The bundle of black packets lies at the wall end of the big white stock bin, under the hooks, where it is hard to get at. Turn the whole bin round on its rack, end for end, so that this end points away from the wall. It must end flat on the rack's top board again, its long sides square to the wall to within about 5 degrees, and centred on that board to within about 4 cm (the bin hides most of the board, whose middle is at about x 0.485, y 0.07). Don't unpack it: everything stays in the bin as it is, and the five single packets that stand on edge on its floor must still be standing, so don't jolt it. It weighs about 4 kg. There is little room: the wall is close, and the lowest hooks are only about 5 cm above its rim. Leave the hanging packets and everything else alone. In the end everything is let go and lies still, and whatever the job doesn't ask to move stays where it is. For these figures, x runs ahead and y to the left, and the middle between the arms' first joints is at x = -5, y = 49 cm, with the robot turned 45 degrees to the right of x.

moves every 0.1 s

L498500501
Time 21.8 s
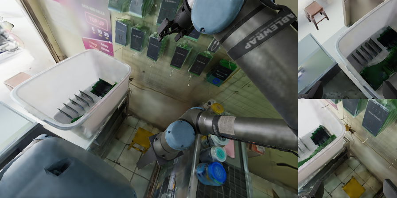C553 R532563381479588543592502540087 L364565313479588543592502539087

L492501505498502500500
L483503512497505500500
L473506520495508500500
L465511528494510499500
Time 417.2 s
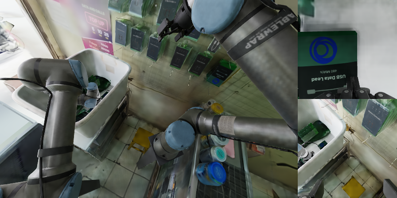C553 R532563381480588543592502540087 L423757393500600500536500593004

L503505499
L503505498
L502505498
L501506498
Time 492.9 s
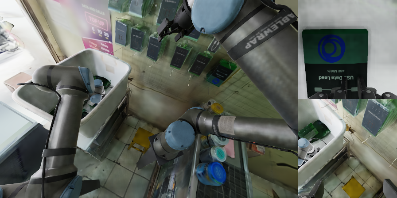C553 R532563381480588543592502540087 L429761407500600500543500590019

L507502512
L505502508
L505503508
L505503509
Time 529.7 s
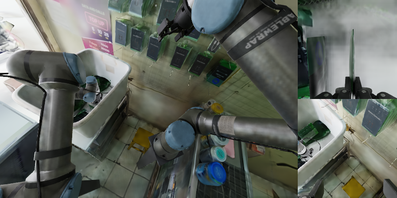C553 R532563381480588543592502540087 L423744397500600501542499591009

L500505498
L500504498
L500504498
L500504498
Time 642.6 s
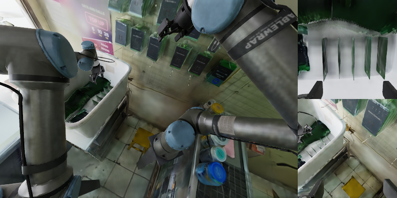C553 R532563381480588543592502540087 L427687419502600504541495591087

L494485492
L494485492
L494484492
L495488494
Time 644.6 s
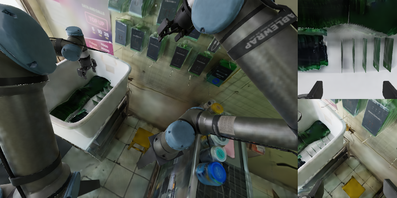C553 R532563381480588543592502540087 L419664407502600502541497591087

L495486497
L496486495
L495484494
L495484494
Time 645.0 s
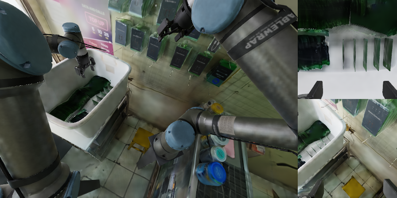C553 R532563381480588543592502540087 L417659405502600502541497591087

L495484494
L495483494499500501500
L495483494
L496487496
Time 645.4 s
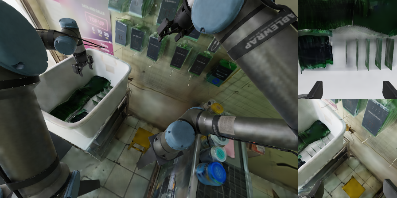C553 R532563381480588543592502540087 L416654403501600501541499591087

L497486497
L497486496
L496482495
L495482496
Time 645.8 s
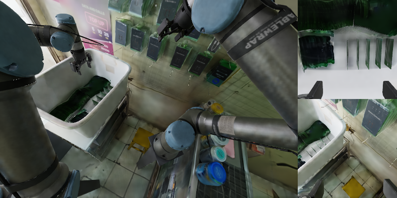C553 R532563381480588543592502540087 L415649401501600501541499591087

L496482496
L496482496
L496482496
L496486497
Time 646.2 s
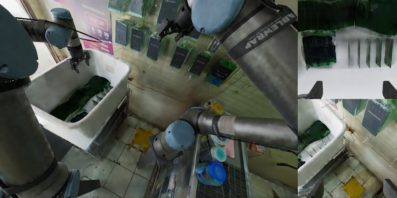C553 R532563381480588543592502540087 L414644400501600501541499591087

L497485498500499501500
L497484498
L497481498
L497482497
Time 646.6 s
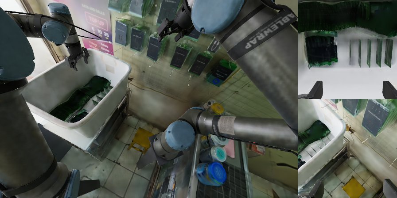C553 R532563381480588543592502540087 L413639399501600500540499591087

L496481498
L496481497
L497483498
L498483498499500500500
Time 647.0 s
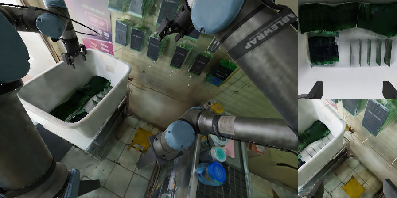C553 R532563381480588543592502540087 L412633398501600500540500591087

L498483499
L497481498
L497484498
L498487499
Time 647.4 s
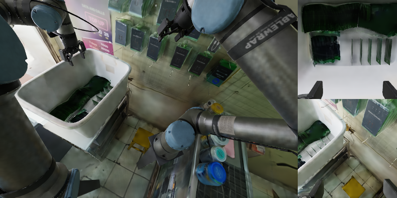C553 R532563381480588543592502540087 L412628397501600499540501591087

L499491500
L499494500
L499496500
L499497500
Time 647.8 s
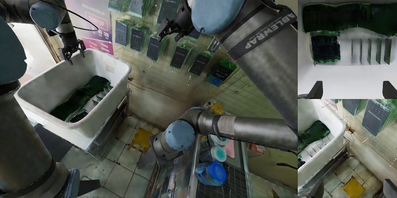C553 R532563381480588543592502540087 L412627397501600499540500591087

L499497500
L499498500
L499498500
L499498500
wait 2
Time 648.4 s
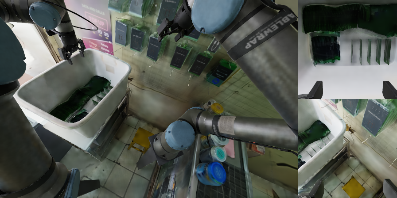C553 R532563381480588543592502540087 L411626397501600500540500591087

hold
hold
L500504499500500501460
L500508498499500501460
L500513496499500501460
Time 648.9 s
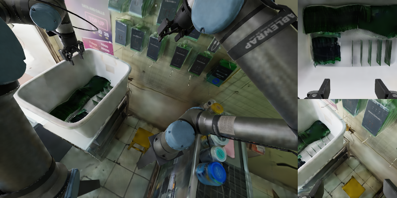C553 R532563381480588543592502540087 L411627397500600499540501592061

L501516496498500500460
L501519495498500500463
L501519495498500500472
L501519495498500501488
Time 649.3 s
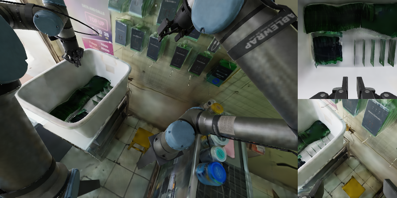C553 R532563381480588543592502540087 L411633395499600498540502592016

L501519495
L501514497
L501514496
L501515496498500500500
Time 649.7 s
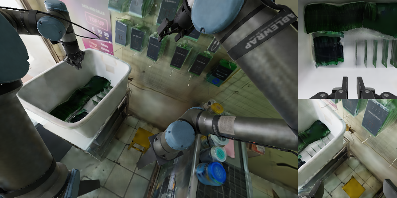C553 R532563381480588543592502540087 L411637394498600497540504591016

L501519494
L501519495498500501500
L501518494
L501518494498500501500
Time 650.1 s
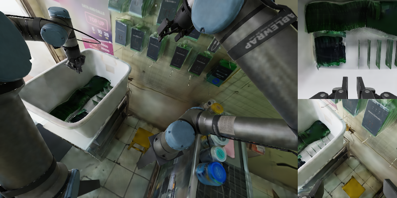C553 R532563381480588543592502540087 L411643392497600495540505591016

L501519494
L501516496498500500500
L501516495498500500500
L501516495
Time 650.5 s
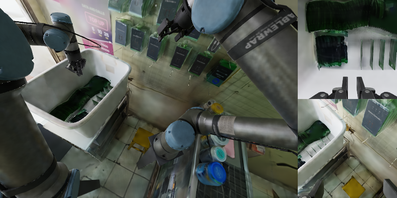C553 R532563381480588543592502540087 L411648391497600493540507591016

L501519494498500501500
L501518494
L501518494497500501500
L501518494
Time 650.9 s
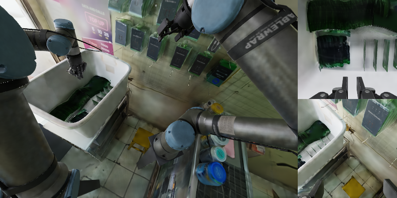C553 R532563381480588543592502540087 L410653389496600491540510591016

L501519494
L501515495
L501516494498501500500
L500516494
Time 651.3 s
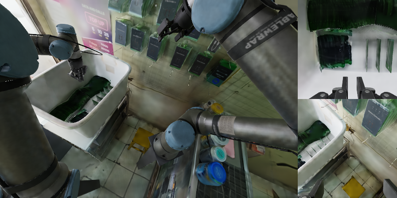C553 R532563381480588543592502540087 L410658387496599490540511591016

L500519493497500501500
L500518494
L501519494
L501518493498500500500
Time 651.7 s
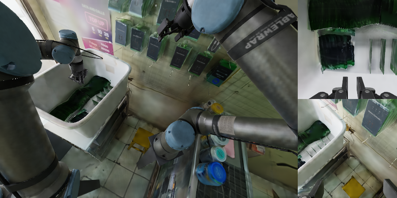C553 R532563381480588543592502540087 L410664385495599488540513591016

L501518493
L501515494
L501516494498500501500
L500516494
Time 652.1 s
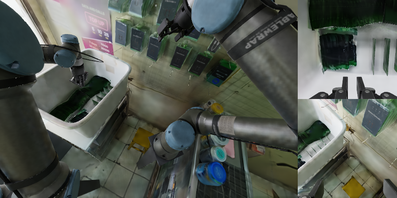C553 R532563381480588543592502540087 L410669383494599486540515591016

L500518493
L501518493498500500500
L501519493
L500518493498500501500
